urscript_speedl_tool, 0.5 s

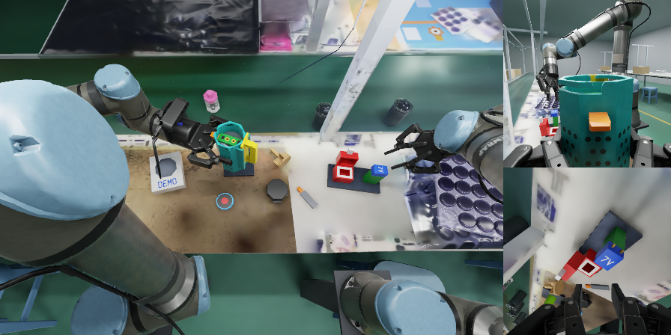R 394 594 294, -57 82 2, 38 29 -88, 40. L -44 516 282, 93 0 -37, -37 0 -93, 69. Camera 749, -1 91 41, 100 1 0

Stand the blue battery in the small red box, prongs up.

speedl(in_tool([0.105, 0.069, 0.017, 0.30, -0.67, 0.94]), a=5) # right
rq_move(121) # right
speedl(in_tool([0.000, 0.000, 0.000, 0.00, 0.00, 0.00]), a=5) # left
rq_move(170) # left
